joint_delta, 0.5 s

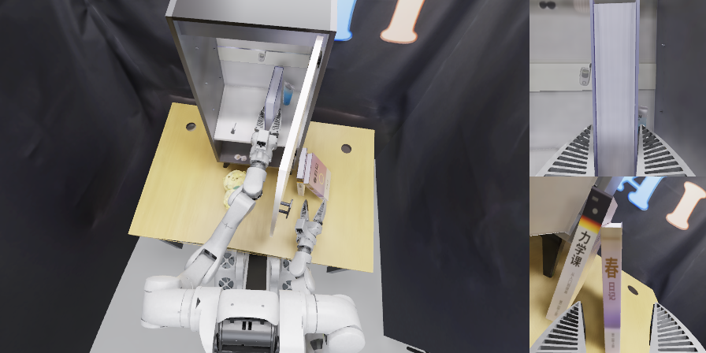R joints -110 -2 -9 -106 -30 -3 -26, 438 -264 133, 94 -26 -24, -9 -83 55, 85. L joints 59 -2 31 -112 -5 34 24, 707 -39 464, 99 -17 -3, -17 -99 0, 52. Camera 51 -27 1420, 37 0 -93, 4 -100 1

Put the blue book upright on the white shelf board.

R532513494546495513471501 L503503499510499482497459
